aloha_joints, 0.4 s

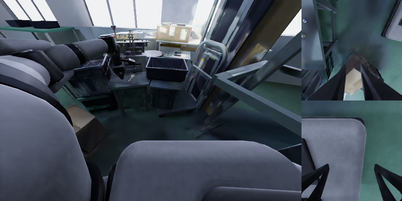R joints 56 20 3 -134 2 75 -1, 153 -199 -261, 0 1 -100, 0 -100 -1, 89. L joints -71 42 -52 -76 -8 36 -88, 596 259 194, 1 -5 -100, -97 -24 0, 29. Torso joints 280. Base. Camera 63 60 505, 70 -1 -72, 0 -100 1
[-1.232, 0.731, -0.915, -1.331, -0.139, 0.628, -1.535, 0.32, 0.971, 0.348, 0.054, -2.332, 0.030, 1.303, -0.026, 0.99, 0.280, 0.000, 0.000, 0.000]

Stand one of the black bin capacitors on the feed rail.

[-1.232, 0.731, -0.915, -1.331, -0.139, 0.628, -1.535, 0.32, 0.971, 0.348, 0.054, -2.332, 0.030, 1.304, -0.025, 0.99, 0.280, 0.020, 0.002, -0.024]
